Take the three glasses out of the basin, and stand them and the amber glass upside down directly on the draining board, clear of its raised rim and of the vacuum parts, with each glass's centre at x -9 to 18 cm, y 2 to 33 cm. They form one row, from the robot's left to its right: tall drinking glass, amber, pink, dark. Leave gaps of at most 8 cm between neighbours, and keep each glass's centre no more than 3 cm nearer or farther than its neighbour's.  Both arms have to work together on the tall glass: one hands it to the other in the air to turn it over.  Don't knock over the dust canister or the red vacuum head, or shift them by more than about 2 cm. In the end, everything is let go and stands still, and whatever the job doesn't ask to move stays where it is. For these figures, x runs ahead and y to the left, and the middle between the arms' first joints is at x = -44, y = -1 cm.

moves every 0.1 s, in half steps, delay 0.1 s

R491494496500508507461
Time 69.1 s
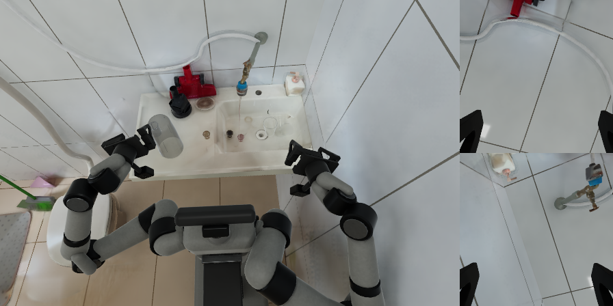C562 R551660341495539592406468509089e572687229 L425659354498538592406531485089e387705270

R480488493498516515461
R463482496489528525475
R456478501482538532500e522458517
R446484511473536532500e538426540
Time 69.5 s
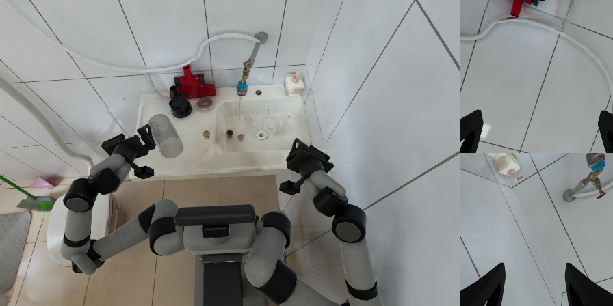C562 R547656340504542591415454525048e572683229 L425659354498538592406531485089e387705270

R440484517471534529500
R442494528465532528500
R442514535459528529500
R448528545456526531500
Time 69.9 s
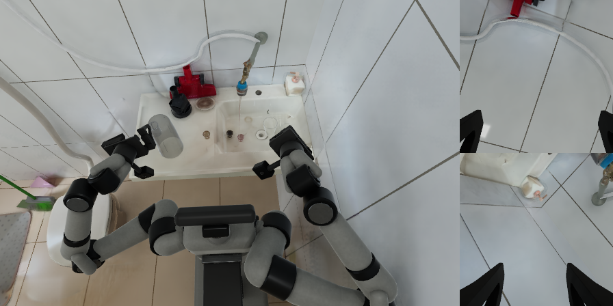C562 R537652344513562577439444556049e578664240 L425659354498538592406531485089e387705270

R448534550456524531500
R448554557455520529500
R448566561455518529500
R452584568457516530500e472438598
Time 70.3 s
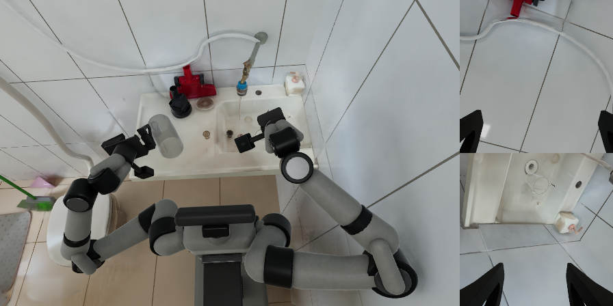C562 R527660354507585552464453581049e578644260 L425659354498538592406531485089e387705270

R455594573460514531500e470452599
R455592569470512527500
R453596570473510525500
R466618569470510525500
